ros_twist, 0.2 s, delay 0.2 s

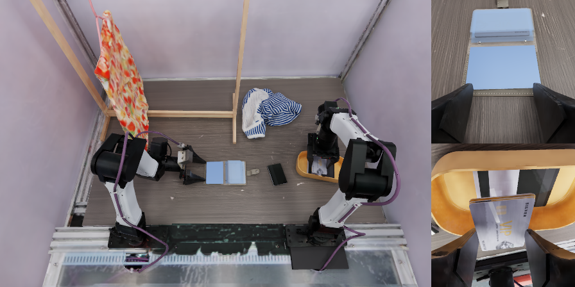R 251 -353 70, -2 -13 -99, -18 -97 13, 53. L 249 86 29, 0 -98 -19, -100 0 0, 71. Camera -169 20 968, 50 1 -87, -1 -100 -2

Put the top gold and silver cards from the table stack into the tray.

right_twist: {linear: {x: -0.003, y: 0.001, z: -0.045}, angular: {x: 0.00, y: -0.01, z: 0.00}}
right_gripper: {position: 0.042}
left_twist: {linear: {x: 0.000, y: 0.000, z: 0.000}, angular: {x: 0.00, y: 0.00, z: 0.00}}
left_gripper: {position: 0.070}
